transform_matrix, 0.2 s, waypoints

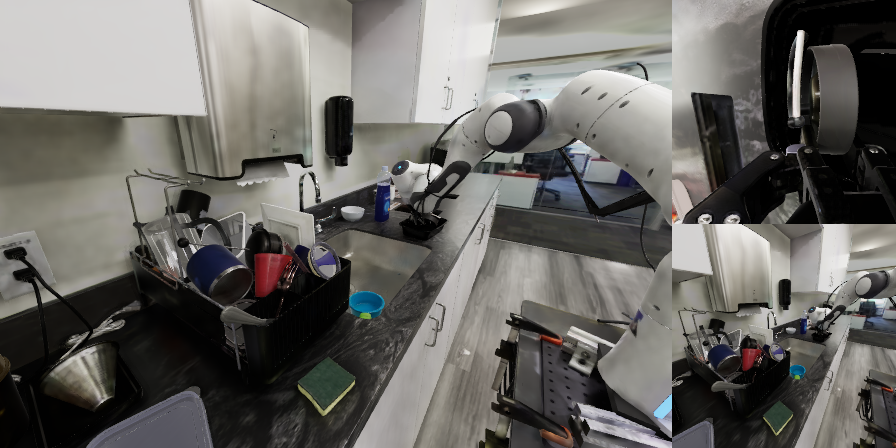R 593 -592 56, -8 -69 -72, 10 71 -70, 24. Camera 247 570 441, 54 -77 -34, -82 -58 0
matrix: -0.992 0.100 -0.083 0.593 0.130 0.709 -0.693 -0.592 -0.010 -0.698 -0.716 0.056; gripper: 0.024

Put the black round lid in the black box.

matrix: -0.992 0.099 -0.082 0.593 0.128 0.710 -0.693 -0.592 -0.011 -0.697 -0.717 0.056; gripper: 0.044
